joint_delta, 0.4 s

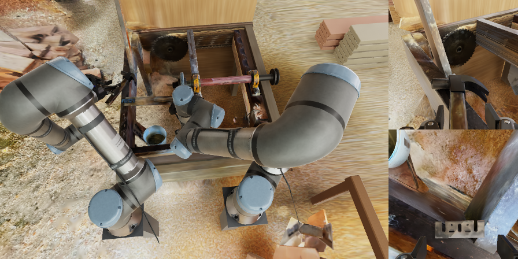R joints -38 -90 -136 -49 88 20, 329 -60 50, -2 -8 -100, 52 -85 6, 83. L joints -52 -127 -124 16 35 50, 654 316 75, 76 -44 -48, -50 -86 -1, 52. Camera -153 -47 1011, 47 -2 -88, -9 -100 -2

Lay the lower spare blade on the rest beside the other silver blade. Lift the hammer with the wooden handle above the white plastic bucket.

R501500495507501498501 L503436525574465488499
